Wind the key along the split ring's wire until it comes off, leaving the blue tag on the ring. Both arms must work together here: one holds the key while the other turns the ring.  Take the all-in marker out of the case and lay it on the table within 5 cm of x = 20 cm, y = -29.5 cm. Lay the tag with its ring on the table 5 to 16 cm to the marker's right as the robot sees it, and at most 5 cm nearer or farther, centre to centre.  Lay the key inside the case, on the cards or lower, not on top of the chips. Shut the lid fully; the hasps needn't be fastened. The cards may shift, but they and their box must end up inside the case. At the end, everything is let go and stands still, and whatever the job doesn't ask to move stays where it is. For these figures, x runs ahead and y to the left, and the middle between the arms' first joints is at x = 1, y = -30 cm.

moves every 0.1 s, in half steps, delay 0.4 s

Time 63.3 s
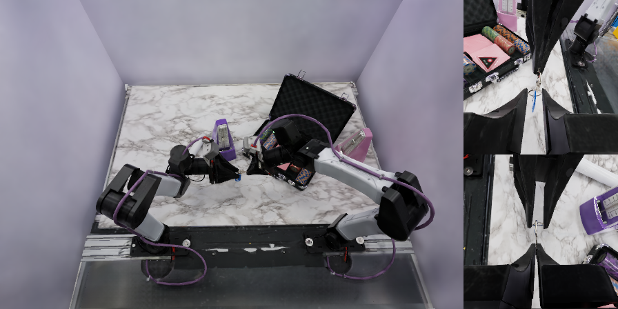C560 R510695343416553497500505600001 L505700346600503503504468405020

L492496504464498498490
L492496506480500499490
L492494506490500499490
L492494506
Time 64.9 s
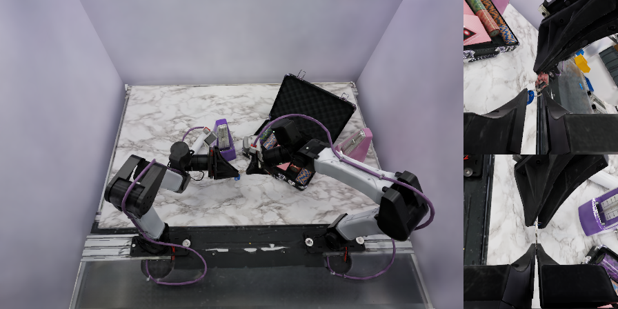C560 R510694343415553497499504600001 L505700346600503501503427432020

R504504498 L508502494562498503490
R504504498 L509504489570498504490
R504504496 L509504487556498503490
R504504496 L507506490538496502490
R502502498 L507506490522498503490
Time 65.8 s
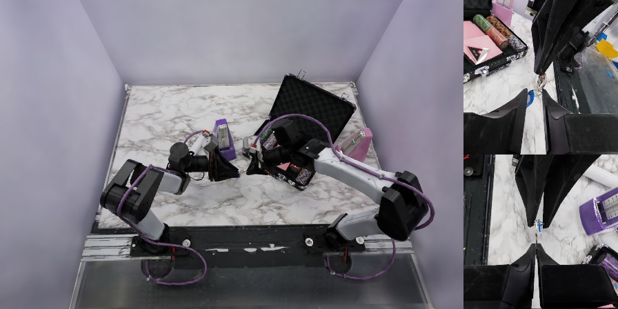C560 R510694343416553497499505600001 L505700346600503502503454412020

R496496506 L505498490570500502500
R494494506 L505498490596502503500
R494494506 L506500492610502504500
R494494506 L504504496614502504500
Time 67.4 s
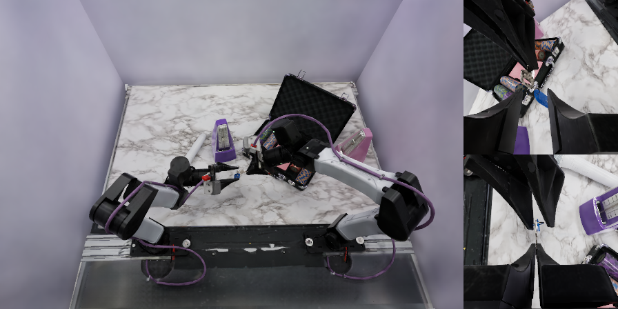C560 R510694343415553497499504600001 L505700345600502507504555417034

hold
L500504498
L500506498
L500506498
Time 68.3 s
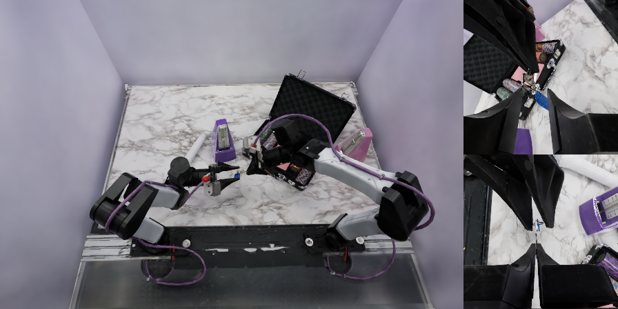C560 R510694343415553497500504600001 L506699344600501506504557418034

hold
hold
L496500502
L494496502
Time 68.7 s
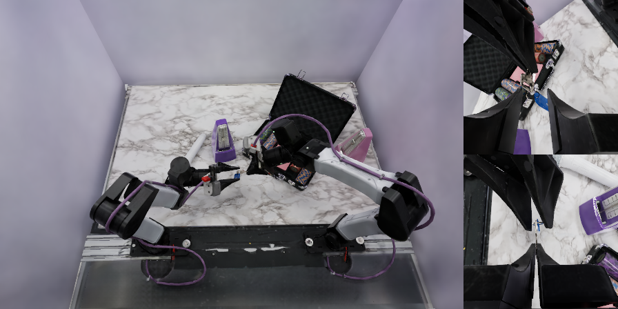C560 R510694343415553497500504600001 L506699344600501505504557418034

L494496502500498500476
L496496500500498500476
L496494502500498500482
L496494500500498500491
L490492503500498500491
L486490505500498500491
L488492507480500499490
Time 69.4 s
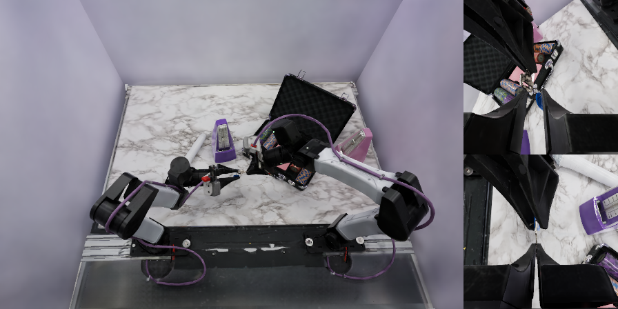C560 R510694343416554497500504600001 L506700344600501505503556417020

L492496506456500498490
L496498504438500497490
L500494508430500498490
L503490512426500496490
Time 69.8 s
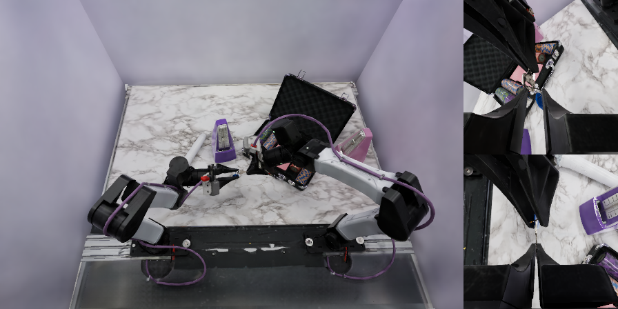C560 R510694343416553497500504600001 L505699344600501505504556417020

L503492512424500498490
L503496512420500498490
L501496510420500498490
L501496510420500496490
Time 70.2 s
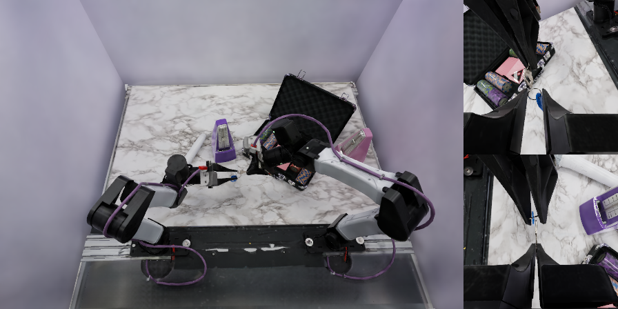C560 R510694343416553497500504600001 L504699344600502505504532405020

L501496510420500496490
L503494510422500496490
L503486512426500494490
L503482514430500494490
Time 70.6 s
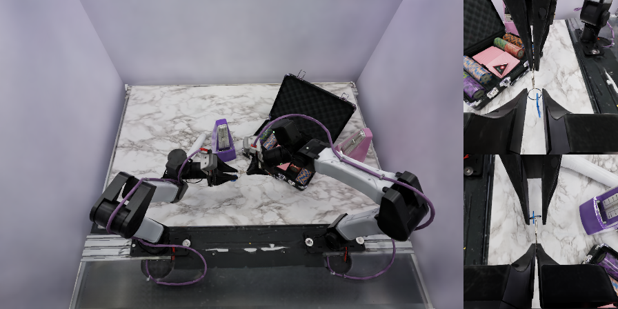C560 R510694343416554497500504600001 L504699344600503504504495400020

L503484514430500494490
L503484514442500495490
L503482514452500495490
L503482512472500496490
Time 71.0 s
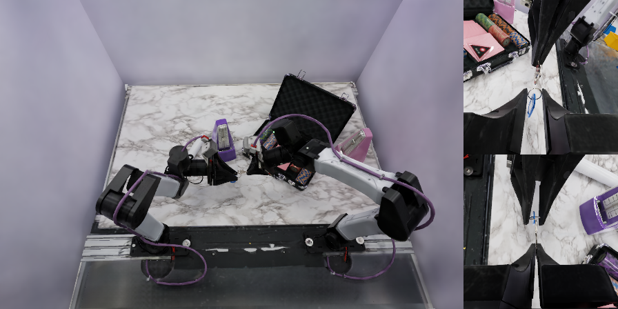C560 R510694343416554497500504600001 L504701344600505503505455411020

L501482514488498495490
L501484514
L501486514506498496490
L501490514508498498490
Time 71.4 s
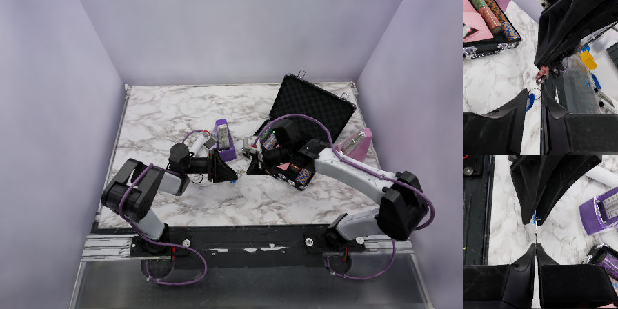C560 R510694343416554497500504600001 L504702344600505502505429430020

L501492514508500498490
L501492514508500498490
L503492512506500498490
L502494504
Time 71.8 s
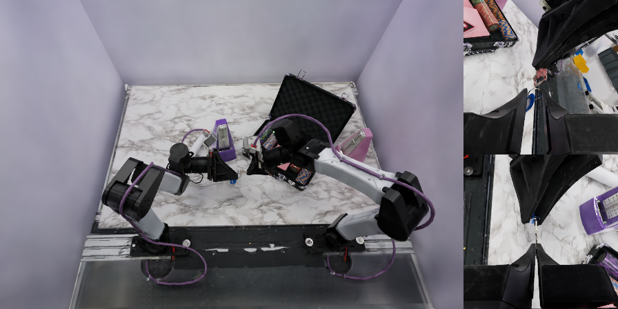C560 R510694343416554497500504600001 L504701344600504502504425434020

hold
hold
hold
R518500501 L496500498
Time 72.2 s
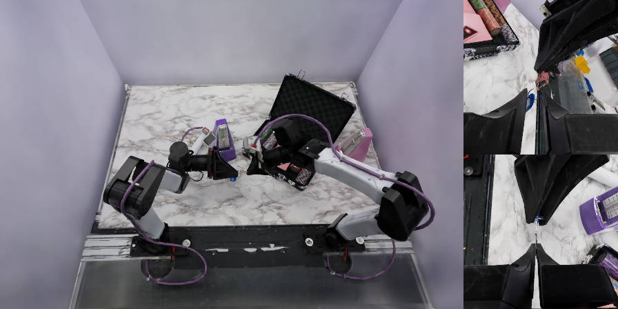C560 R510694343416554497500504600001 L504700346600503502504426433020

R536500502 L492500498
R577500508500502498499 L504510498507498516490
R609498512502504496499 L516518497516496531490
R618504532507514490499 L534528496523492547490
R611512546513522481499 L544540494525492555490
R594520561517528475499 L544570494520488565490
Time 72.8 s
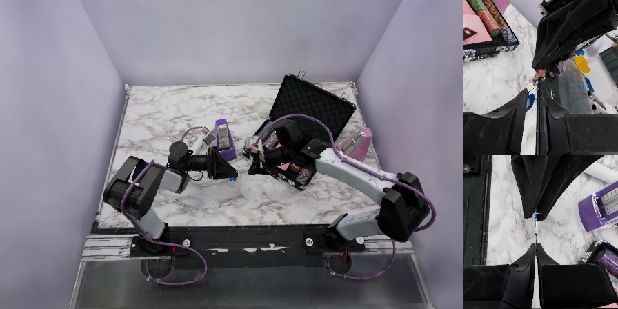C560 R513695344416554499502504600001 L504700346600503502504427432020

R588526577518536469499 L536590496516484571490
R587528589522544465499 L530590496520482573490
R586526599524548465499 L526578499526482573490
R584524608528550464499 L524570505528482571490
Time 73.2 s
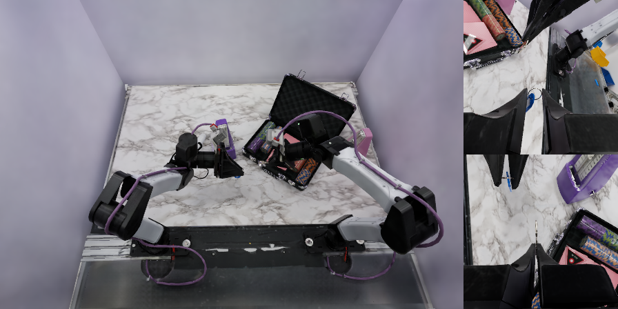C560 R530694352419557513514497599001 L510697346599517504514438422020

R585524617530554464499 L521568509530482570490
R587528621530556464499 L519570511528482573490
R587528623532558464499 L515570509528484573490
R578550608528552470499 L513564509530484572490
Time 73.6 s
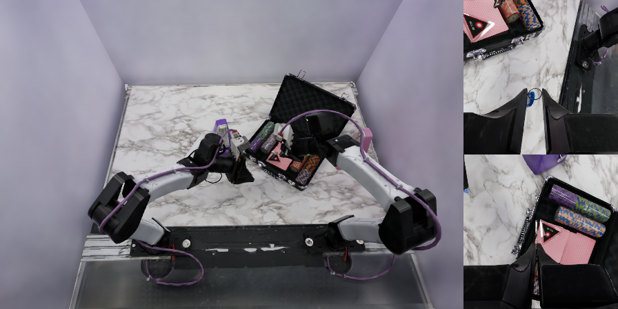C560 R541698364434566534532483593001 L519705344589544511533453418020

R567570592527544476499 L511560509532484570490
R546576566519532487499 L498570504525486555490
R527564549516520495499 L486580501518490537490
R512538539516514501499 L478584493511492523490
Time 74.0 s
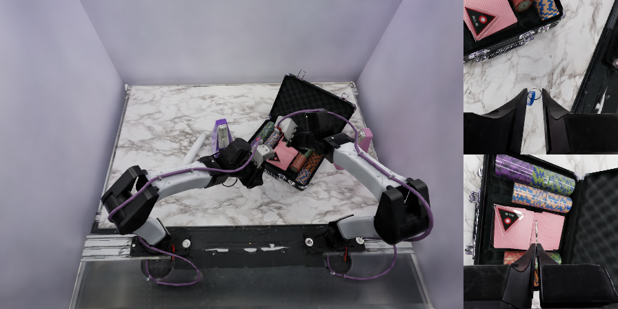C560 R552704379457571556547465581001 L527712343573565521547475415020

R504524536516510503499 L485580485509494516490
R502518530514508503499 L498572470507498512490
R501518524510506503499 L510560465504498508490
R501512520508506504499 L510544469504496504490
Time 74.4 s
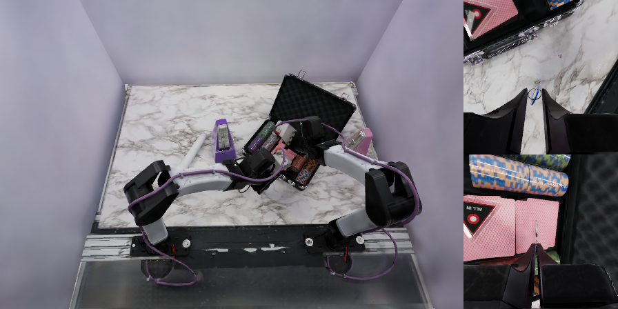C560 R558718385471572563552457574001 L531720343557577530553494416020

R501508518506506504499 L496546472502494506490
R503504518506506504499 L485546477501494510490
R503504514504506502499 L483538483500494508490
R503506512502506502521 L487524491502494506521
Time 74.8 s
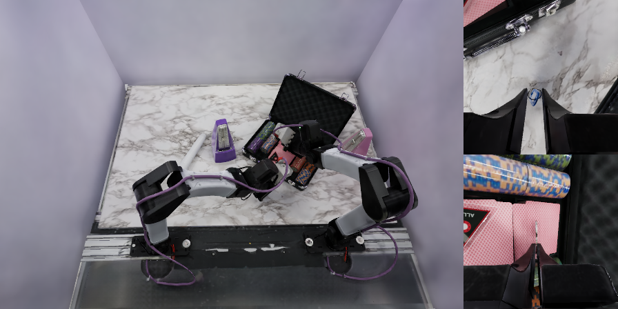C560 R558722386471570566554455571001 L533727339555577532553498415020

R505504510502506502521 L488520493502496506521
R505506510502504502518 L486520493502496506518
R505504510 L484520493500498506500
R504504508 L484520493500496506500
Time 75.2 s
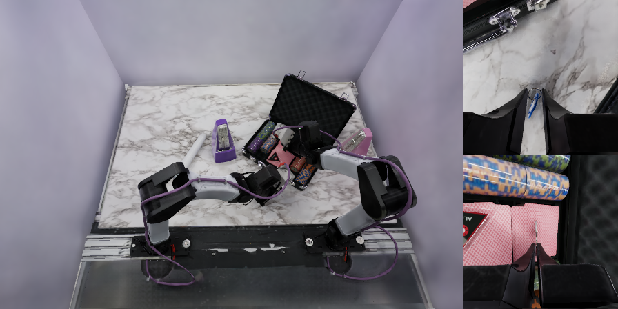C560 R558723387471568567554454570002 L534730337554578532553498415021

R502502506 L483522491500498508500
L486520493500498506500
L490514495
L492508498
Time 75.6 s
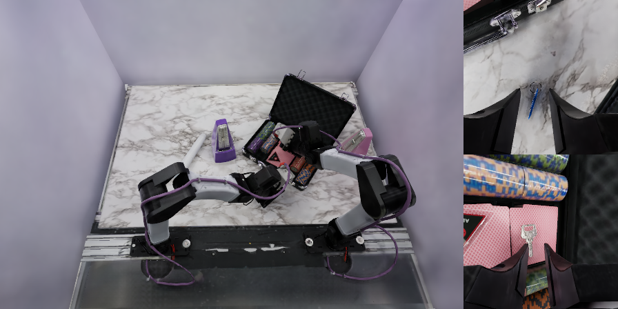C560 R558723388471568568555453570021 L534730337554577533554498416039

hold
hold
hold
hold
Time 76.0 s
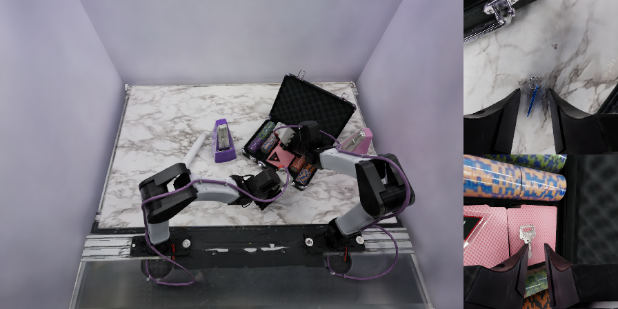C560 R558723389472567568556453569021 L532733335552579533554500416039

R503454484498494496500 L488448495
R506406468496490492500 L475398487
R494400458487468481500 L435370490504494496500
R478402463482448469500 L408350497507490490500
R466450456472430458540 L376368509511486485500
